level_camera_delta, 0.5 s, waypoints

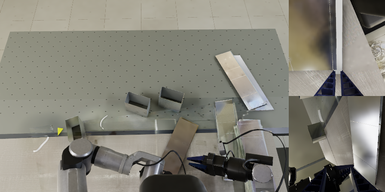R 195 1059 223, -85 41 32, 30 89 -34, 41. L 12 1155 143, -1 100 -2, -45 -3 -89, 10. Camera 1174, 0 89 46, 100 0 0

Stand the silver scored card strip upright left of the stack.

R500506495500501500499 L502459507480498485490
